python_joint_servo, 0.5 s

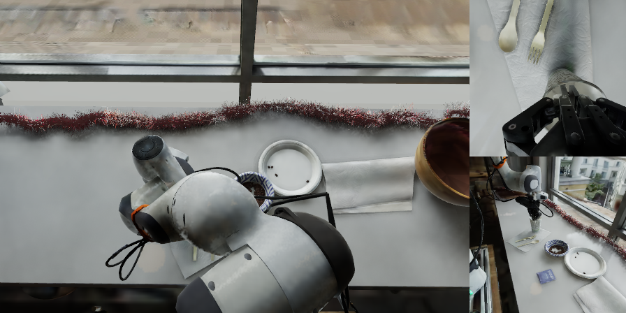R joints 1 8 30 -138 -7 145 21, 416 262 93, -2 0 -100, -30 95 0, 10. Camera 82 81 1039, 46 -1 -89, -2 -100 0
arm.servo_j([0.019, 0.132, 0.528, -2.413, -0.129, 2.525, 0.366])
arm.gripper.move(0.010)

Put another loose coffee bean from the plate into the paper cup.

arm.servo_j([0.036, 0.152, 0.512, -2.377, -0.148, 2.524, 0.382])
arm.gripper.move(0.000)
